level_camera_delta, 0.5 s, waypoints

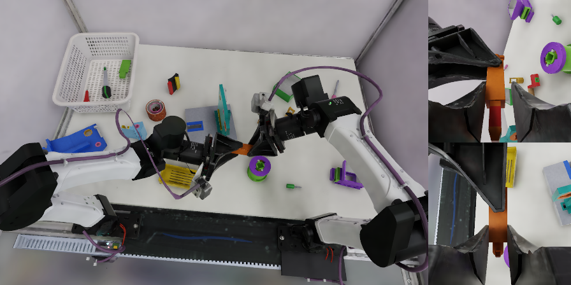R 107 625 309, -88 48 -5, 6 22 97, 22. L 68 631 303, 98 17 -14, -20 96 -20, 31. Camera 829, 1 89 46, 100 -1 0

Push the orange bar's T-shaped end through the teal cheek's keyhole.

R500500500500500500478 L505498507500496500501
